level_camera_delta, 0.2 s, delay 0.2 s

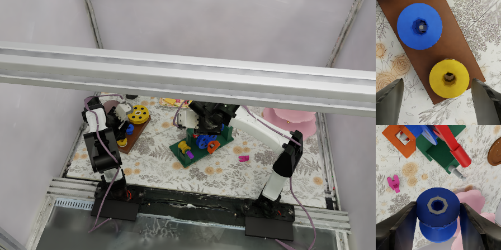R 90 990 781, -18 85 49, 0 -50 86, 39. L -301 1155 880, 47 76 45, 63 7 -77, 61. Camera 1262, 0 78 62, 100 0 0

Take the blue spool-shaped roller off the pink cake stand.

R457518484494459479461 L502502519515474474501
